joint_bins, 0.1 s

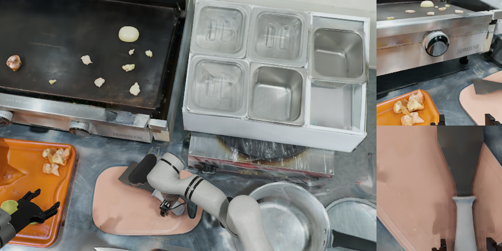R joints 107 117 -132 -32 -96 -84 182, 315 80 41, 0 0 -100, 88 -47 0, 63. L joints 21 -101 24 99 89 105 -120, 237 423 156, 75 -31 -58, -38 -93 0, 63. Camera 2 -21 1329, 41 7 -91, 17 -99 0

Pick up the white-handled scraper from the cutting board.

128 129 128 129 128 129 127 255 128 128 128 128 128 128 128 255
